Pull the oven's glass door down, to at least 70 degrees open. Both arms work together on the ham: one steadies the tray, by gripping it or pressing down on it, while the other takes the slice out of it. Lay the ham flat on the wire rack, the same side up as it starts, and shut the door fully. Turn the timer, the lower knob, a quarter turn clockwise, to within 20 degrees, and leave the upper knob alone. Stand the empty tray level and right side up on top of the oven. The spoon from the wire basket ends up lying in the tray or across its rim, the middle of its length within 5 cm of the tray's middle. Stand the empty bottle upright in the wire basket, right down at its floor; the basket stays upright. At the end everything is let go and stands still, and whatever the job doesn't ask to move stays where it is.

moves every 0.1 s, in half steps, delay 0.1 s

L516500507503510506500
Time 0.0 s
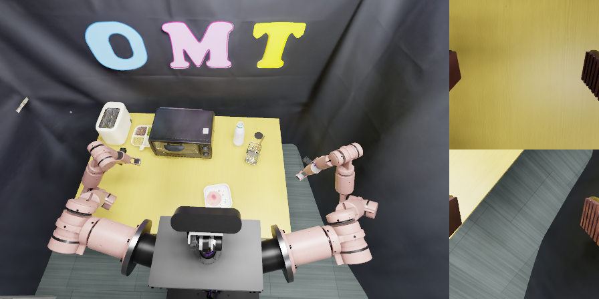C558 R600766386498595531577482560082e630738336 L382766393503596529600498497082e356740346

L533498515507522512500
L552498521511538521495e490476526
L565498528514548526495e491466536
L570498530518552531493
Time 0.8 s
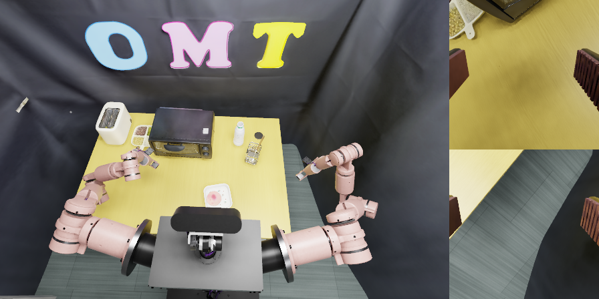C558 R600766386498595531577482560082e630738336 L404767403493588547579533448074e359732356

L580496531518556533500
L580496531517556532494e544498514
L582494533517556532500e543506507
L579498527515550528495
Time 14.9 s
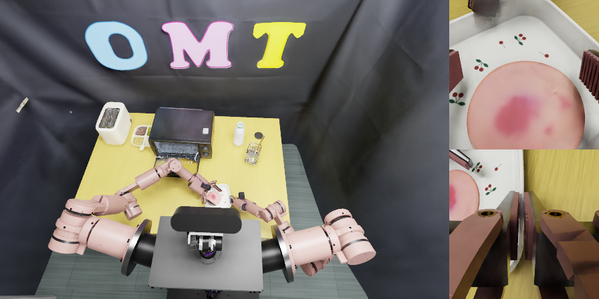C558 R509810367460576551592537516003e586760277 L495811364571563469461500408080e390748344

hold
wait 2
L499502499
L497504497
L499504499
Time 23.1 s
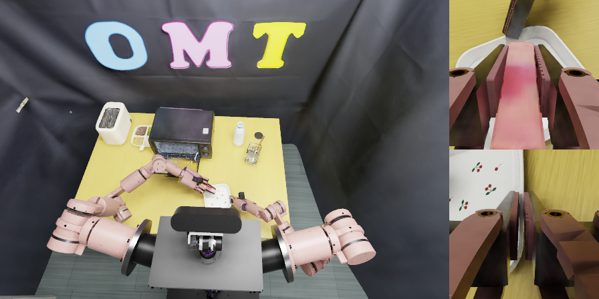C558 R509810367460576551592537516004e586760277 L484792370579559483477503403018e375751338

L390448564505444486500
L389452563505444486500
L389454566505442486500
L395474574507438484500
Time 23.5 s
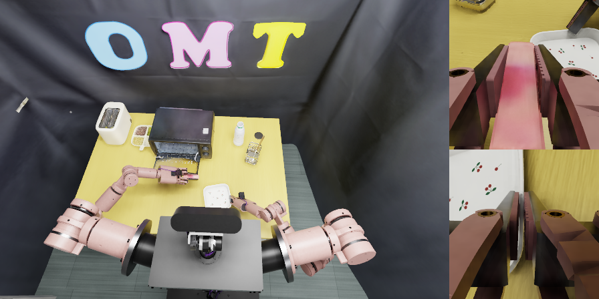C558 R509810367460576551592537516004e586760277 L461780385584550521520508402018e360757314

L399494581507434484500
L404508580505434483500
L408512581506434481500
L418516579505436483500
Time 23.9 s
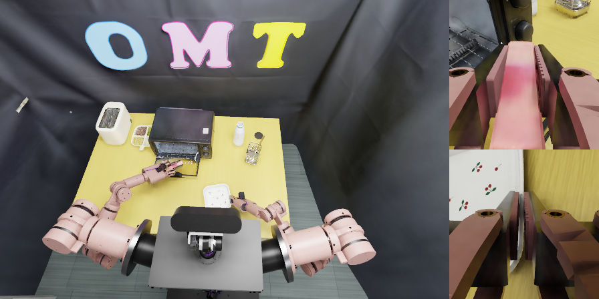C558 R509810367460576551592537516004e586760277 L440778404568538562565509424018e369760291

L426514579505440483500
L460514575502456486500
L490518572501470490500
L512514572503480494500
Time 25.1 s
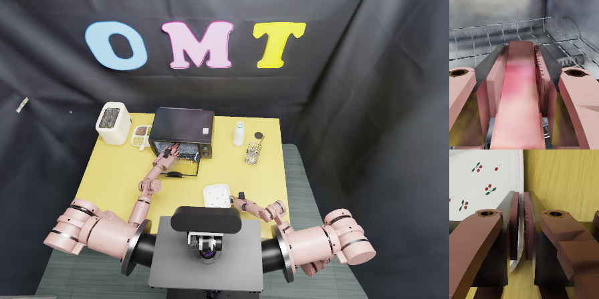C558 R509810367460576551592537516004e586760277 L433788440534528590593500464018e404759299

L503498506
hold
hold
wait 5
L500500500500498500514
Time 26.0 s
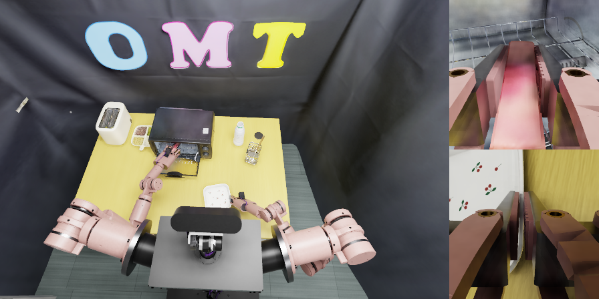C558 R509810367460576551592537516003e586760277 L434789441534528590593500464019e404759301

L500500500500498500514
L500500500500500500510
hold
hold
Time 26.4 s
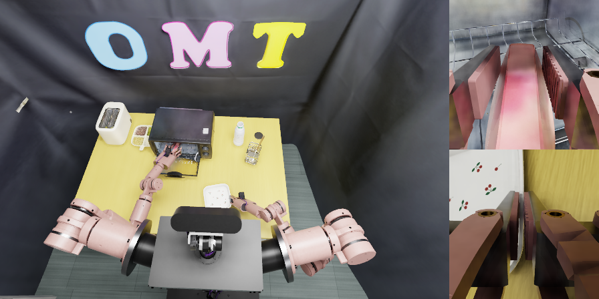C558 R509810367460576551592537516003e586760277 L434789442534528590594500465032e405759301

hold
hold
L500500500500500500516
L500500500500500500516
L500500500500500500511
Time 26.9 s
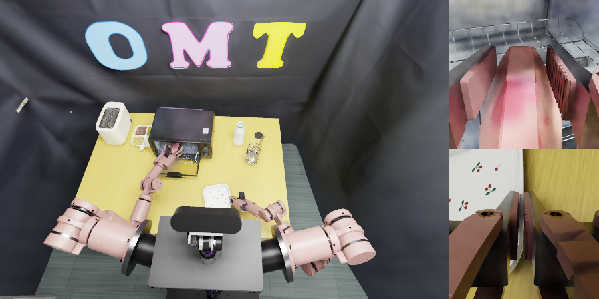C558 R509810367460576551592537516003e586760277 L433789442534528590594500465042e405759301

hold
hold
hold
hold
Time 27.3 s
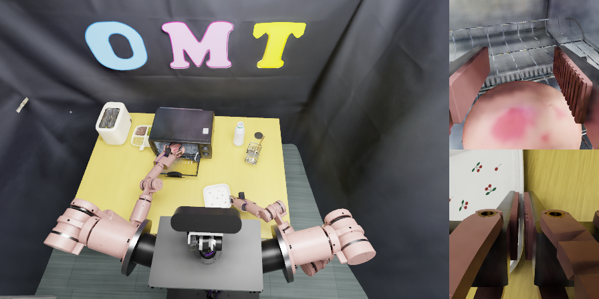C558 R509810367460576551592537516003e586760277 L433789442534528590594500465048e405759301

L500500500500500500516
L500500500500500500516
L500500500500500500511
hold
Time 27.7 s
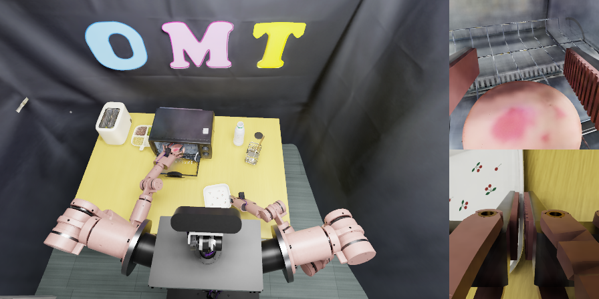C558 R509810367460576551592537516003e586760277 L433789442534528590594500465062e405759301

hold
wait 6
L494496483500500500492
L488492466500500500492
L478492444499500501478
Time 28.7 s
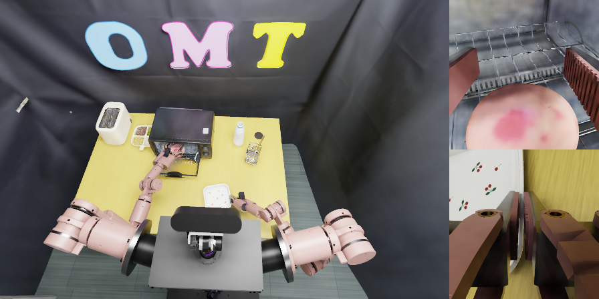C558 R509810367460576551592537516003e586760277 L433787440534527590594500465059e405759298

L474488429499500501483
L460500405497494500480
L448512388494490500490e482482385
L442522380492488503487e480472378
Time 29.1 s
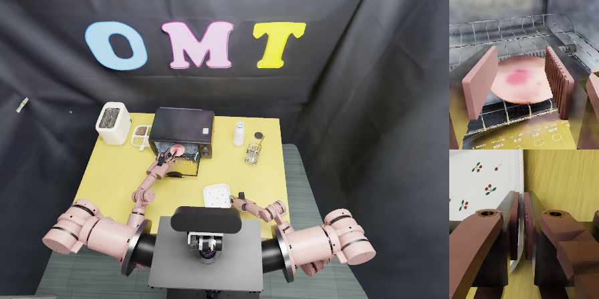C558 R509810367460576551592537516003e586760277 L426785423531528591595500467033e403757281

L441528376490488505492
L441530376490486502488
L439530375490486502492
L452558403493488502488
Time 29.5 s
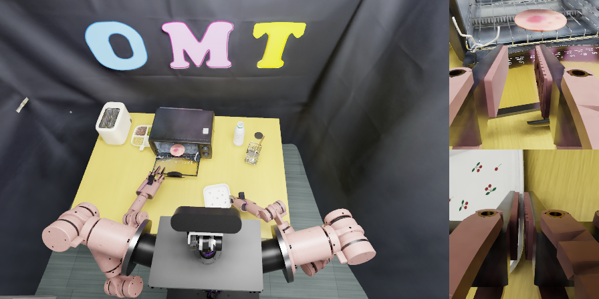C558 R509810367460576551592537516003e586760277 L413790397522534591597500476018e400749258

L465586432493492502492
L485580481496498502495
L496562521
L503532547
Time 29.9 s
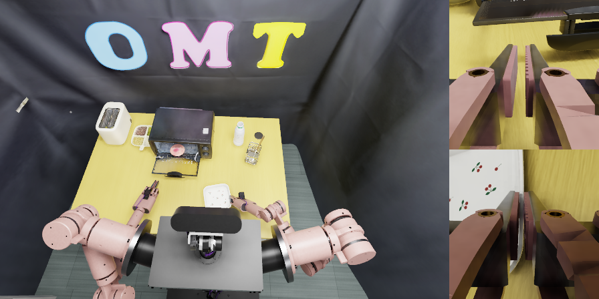C558 R509810367460576551592537516003e586760277 L407805387517538591598501481006e396745251

L502510554
L502502554
L503502552
L502500530
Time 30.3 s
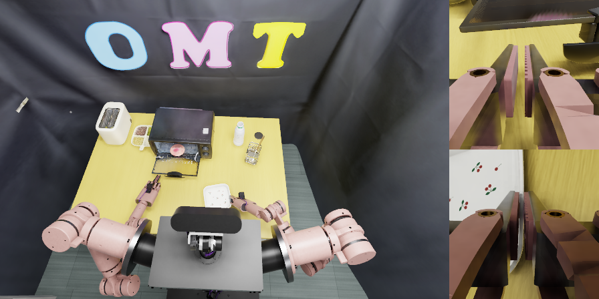C558 R509810367460576551592537516003e586760277 L407808398517537591598501481005e396751260

L500498508
hold
hold
L500472506
L502446510
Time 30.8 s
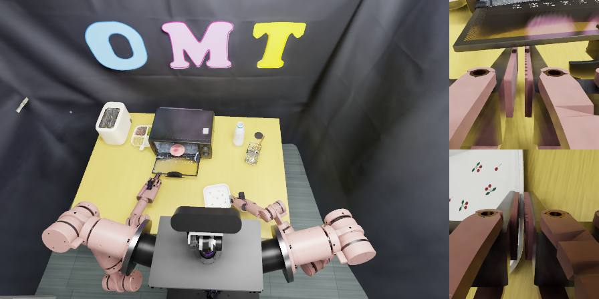C558 R509810367460576551592537516003e586760277 L408807401518537591598501481005e398752263

L501430523
L501424531
L501426545
L502432554
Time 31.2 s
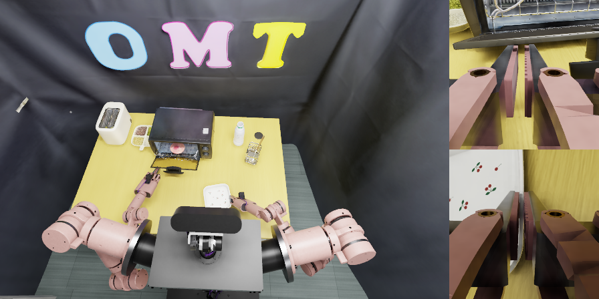C558 R509810367460576551592537516003e586760277 L408795405518539591598501481005e404752265

L503440564e498524558
L505448571e482530566
L505462562
L503474552
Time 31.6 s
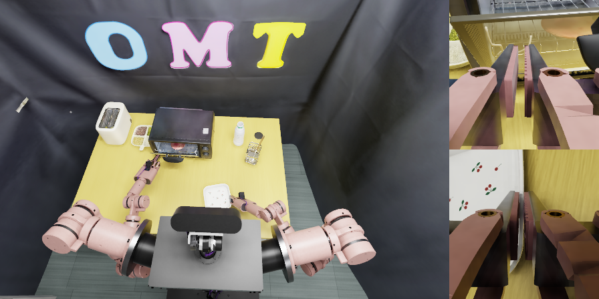C558 R509810367460576551592537516003e586760277 L409784418517538591598500481005e405756277

L503484544
L501486540e469516539
L501492523e468514522
L502496507
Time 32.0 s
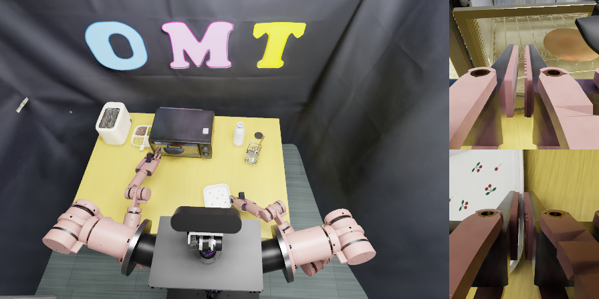C558 R509810367460576551592537516003e586760277 L409781426517538591598500482005e403759285

hold
hold
L499500501
L500500503
hold
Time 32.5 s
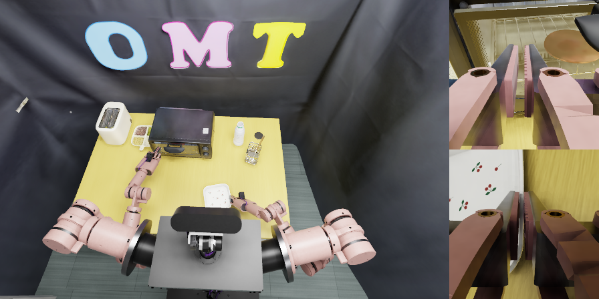C558 R509810367460576551592537516003e586760277 L409780427517538591598500481005e401759286

L500498503e476506505
L499500504e470508505
L502500504
L500500503
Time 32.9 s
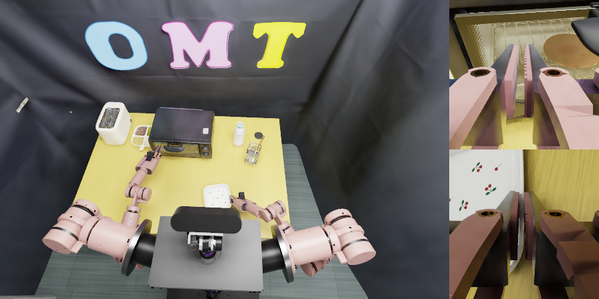C558 R509810367460576551592537516003e586760277 L409779428517537591598500481005e398760287

L500500503
L500500503e478506506
L499500504e472506507
L502502504
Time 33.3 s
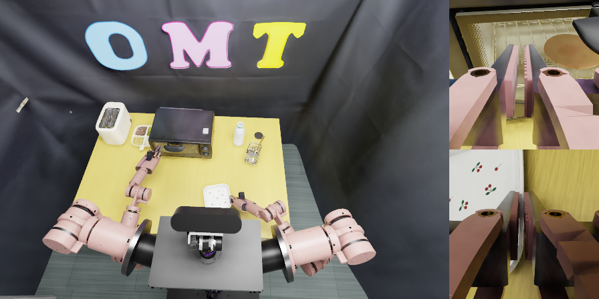C558 R509810367460576551592537516003e586760277 L409779428517537591598500481005e396760287

L502500504
L499500504
L499500504
L500500506e476504508
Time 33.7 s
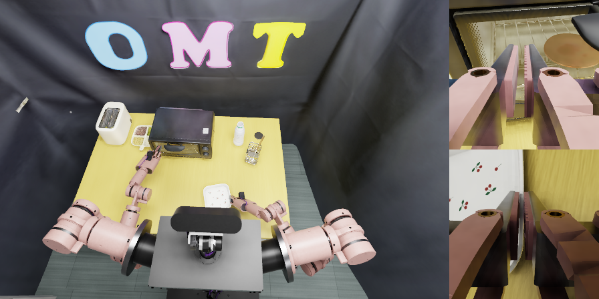C558 R509810367460576551592537516003e586760277 L409780429517537591598501481005e395761288

L500500503e473504508
L500500500
L500500500
L500504500
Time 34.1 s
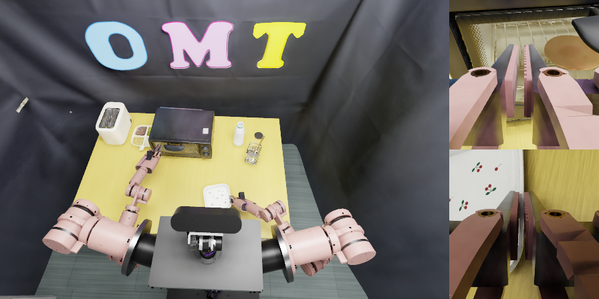C558 R509810367460576551592537516003e586760277 L409779429517537591598500481005e392761288

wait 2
L495492476
L490482452
L508492453499510518500
L528502461500522541500
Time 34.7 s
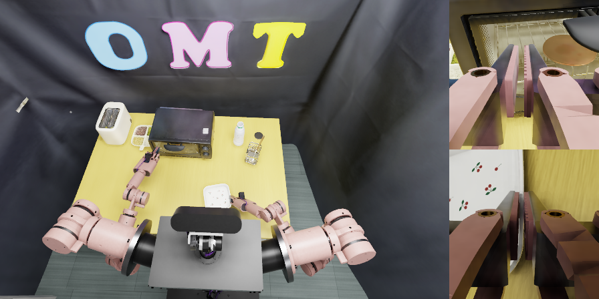C558 R509810367460576551592537516003e586760277 L409777423518537591598504479005e390761284

L540508472500528552508
L545512479502530557508e448508520
L546510480502532557510e449508531
L547510479500532558506
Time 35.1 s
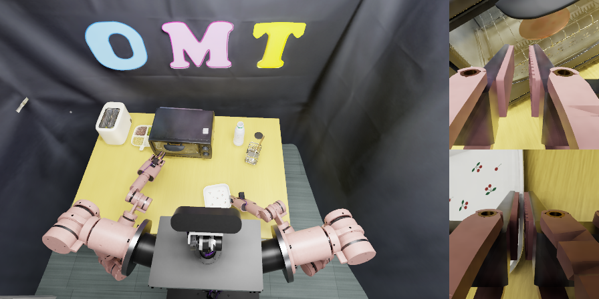C558 R509810367460576551592537516003e586760277 L417780417520545587582541460012e383761284

L548508481503532558509
L548508484503532558506
L546510483503530558509
L549508483505530556506
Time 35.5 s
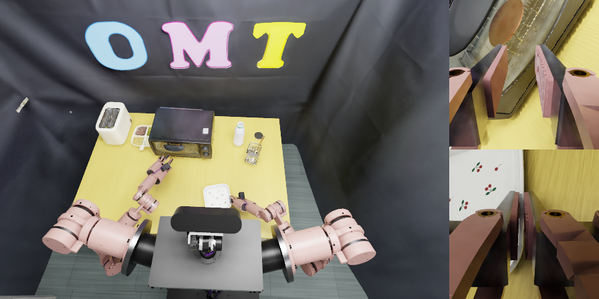C558 R509810367460576551592537516003e586760277 L427783412519553582544570444022e378763292

L568516492519532550511e483500536
L588522503534532543508e477500519
L599534508546532530513
L608536514554532518509
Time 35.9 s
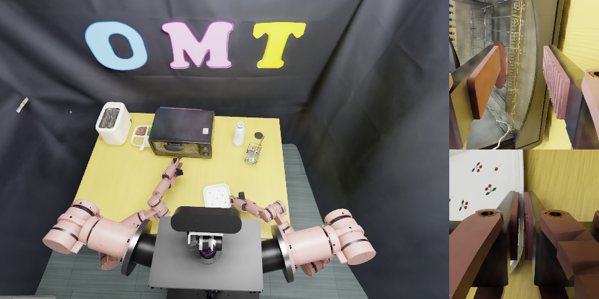C558 R509810367460576551592537516003e586760277 L443786412521544587503589455034e377763300

L601542512554530518512
L598538512550528517508
L577526512540524513508
L558514508530518509500
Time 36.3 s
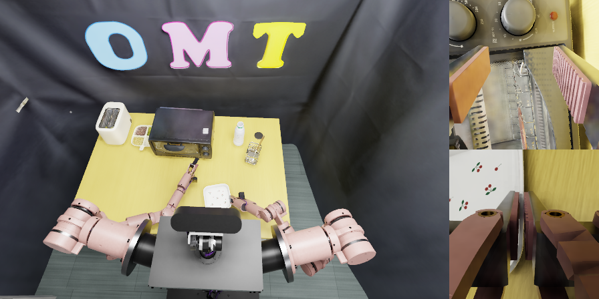C558 R509810367460576551592537516003e586760277 L464795415536514592487599491048e379762309

L531506502514510505500
L513500498504504501500
hold
hold
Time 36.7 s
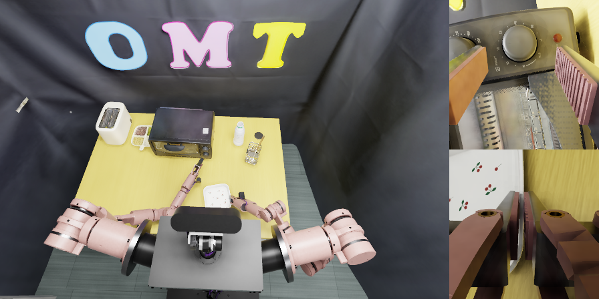C558 R509810367460576551592537516003e586760277 L469796416540506592482598501050e382761317

hold
hold
hold
hold
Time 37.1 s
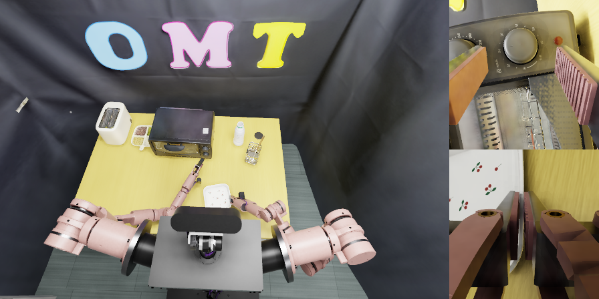C558 R509810367460576551592537516003e586760277 L469796415540506591483599501050e382761318

hold
L510498518
L521498536
L523494540
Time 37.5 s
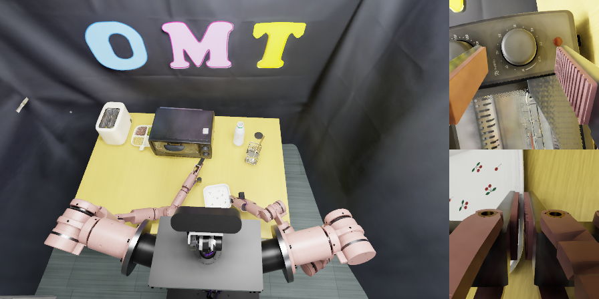C558 R509810367460576551592537516003e586760277 L470796418541506591482598502050e384760320

L520496535
L515498528500500500495
L512498522500500500495
L507498512500500500484
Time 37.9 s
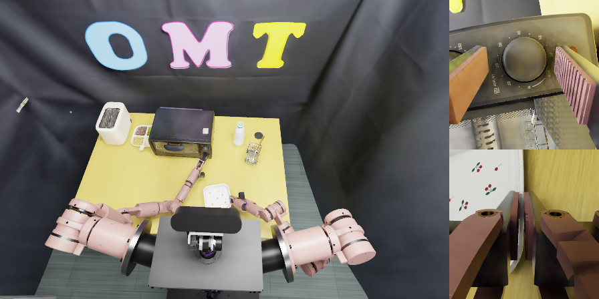C558 R509810367460576551592537516003e586760277 L474796424541505591483598502048e389758325

L502498504500500500487
L499500499500500500483
L500500500500500500490
L500500500500500500491
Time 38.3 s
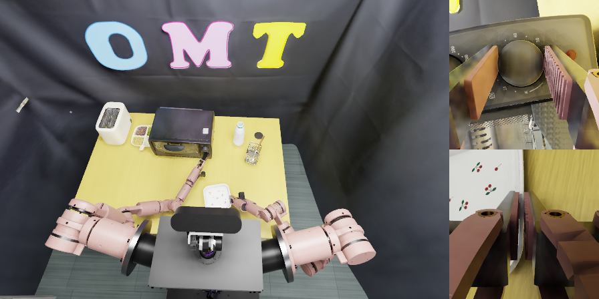C558 R509810367460576551592537516003e586760277 L474796425541506591482598501034e390758326

L500500500500500500491
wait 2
L500500500500500514490
L500500500502500527490
L499500499501500542490
L499500499502500559490
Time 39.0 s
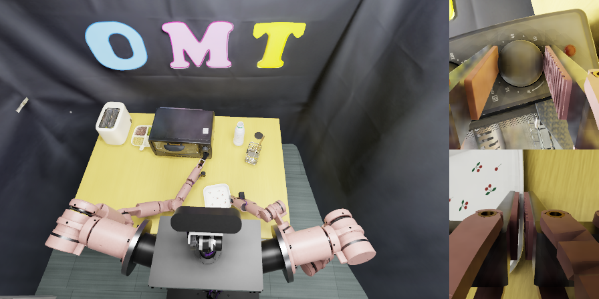C558 R509810367460576551592537516003e586760277 L474797425540512591467594502034e390759323

L499500499502498565490
L501500499502498571490
L501500499502498576490
L501500499503498579490
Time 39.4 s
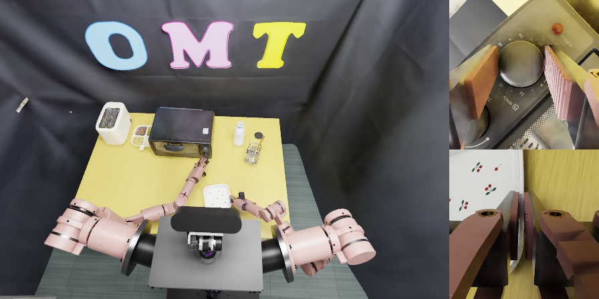C558 R509810367460576551592537516003e586760277 L474797425529528592424565504034e396760315

L503498500501498575490e560480518
L506496500502498568490e554476539
L507494501505500562490
L506494500503500555490
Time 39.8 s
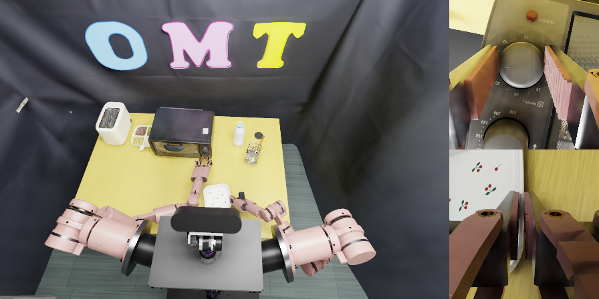C558 R509810367460576551592537516003e586760277 L473798425509537592401514504034e409756317

L504494501503500541490
L504496501502500530490e527476533
L504498501500500514490e511486527
L506494503
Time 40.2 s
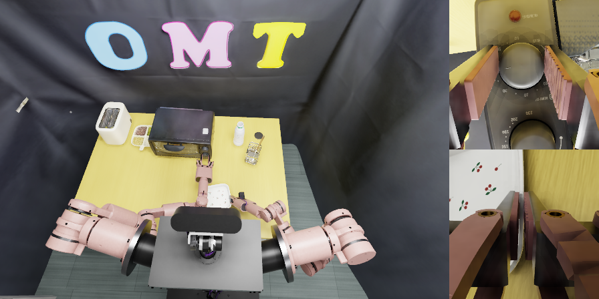C558 R509810367460576551592537516003e586760277 L473798425498537593401485504034e417752322

L501496501
hold
hold
hold
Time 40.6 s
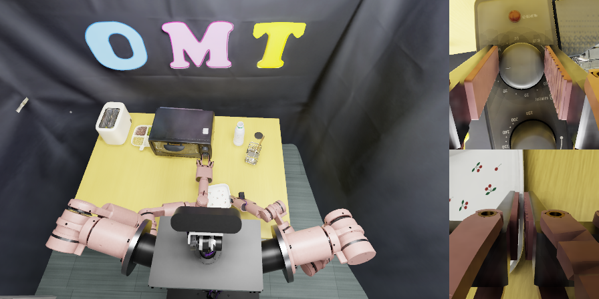C558 R509810367460576551592537516003e586760277 L473798425498537593401485504034e417751323

hold
L503498500501500501514
L503498500501500501508
L501498499500500500515
L497502494497500500508
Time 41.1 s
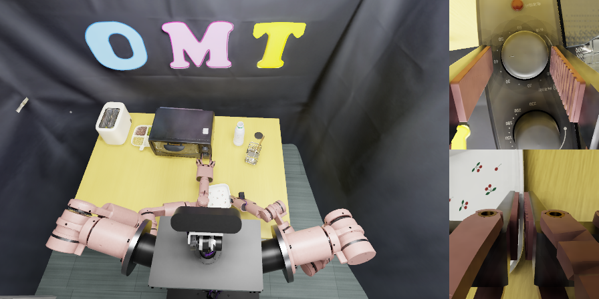C558 R509810367460576551592537516003e586760277 L474796426498536593401485504044e417751323

L499494475500500500506e486510498
L500486456e483514486
L481474444496504496500
L458466433488504489500
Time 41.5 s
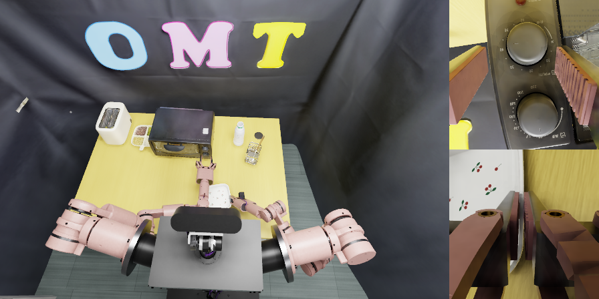C558 R509810367460576551592537516003e586760277 L474792420500536593401486505050e414754320

L427464434482504481500
L410460443481506477500
L402460447479506475500
L404456448478506477500
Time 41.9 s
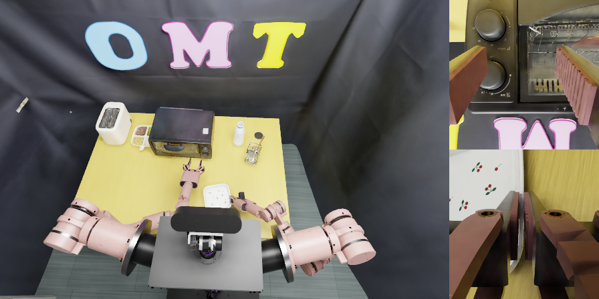C558 R509810367460576551592537516003e586760277 L459782407510546588401501510050e396762307

L414460452479506478500e443508444
L424464456481506479500e456502450
L439474465485502483500
L457480476491502489500
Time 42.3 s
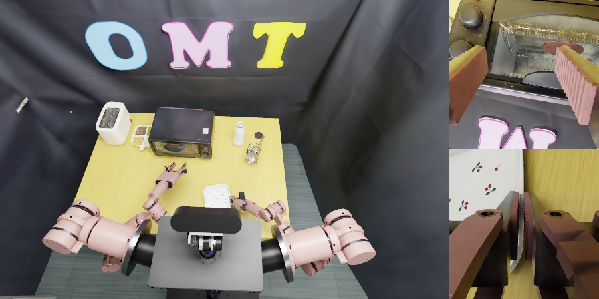C558 R509810367460576551592537516003e586760277 L441772398521555581403518513050e384764297

L480492487496502496500
L496502496e505500491
Le510500493
hold
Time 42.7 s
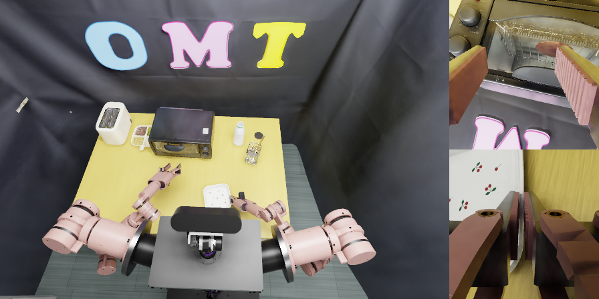C558 R509810367460576551592537516003e586760277 L437770396524557579403522514050e381764295

hold
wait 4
R500474500
R500450500
R496428510
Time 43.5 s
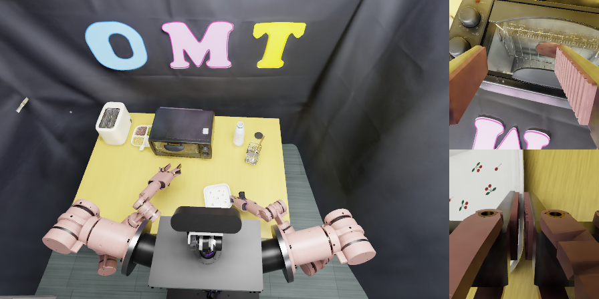C558 R510807367461577551592536516003e585759278 L437771395524557579403522514050e381764295

R493418516500502500497
R490404537501506501497
R486396553501508501497
R485394563501510501497
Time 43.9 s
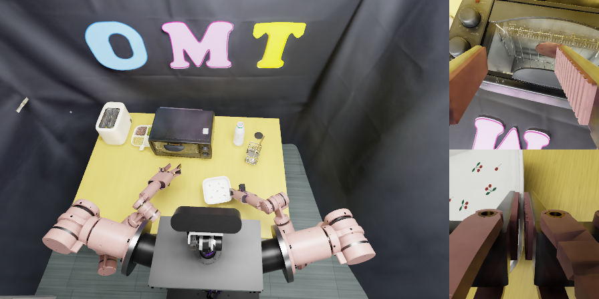C558 R509790372463577551592536514003e574758285 L437771395524557579403522514050e381764295

R482392566503510503497
R482392566503510503497
R482392566501510501497e438452607
R477402574501510501497e451446616
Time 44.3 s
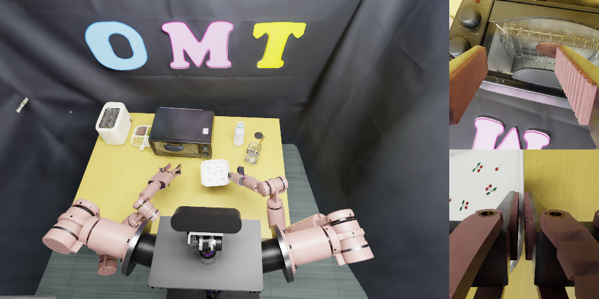C558 R506768385466577554593536507004e557751302 L437771395524557579403522514050e381764295

R474410586501510501497
R462442596501508501497
R452470606501506501497e486446583
R452492606500506500497e501448583
